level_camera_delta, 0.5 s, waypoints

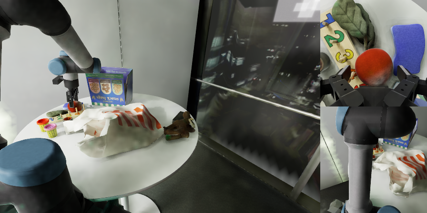R -508 414 871, -8 100 -1, -20 0 98, 85. Camera 474, 1 43 90, 100 -3 0

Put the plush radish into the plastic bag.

R498528500499501500460
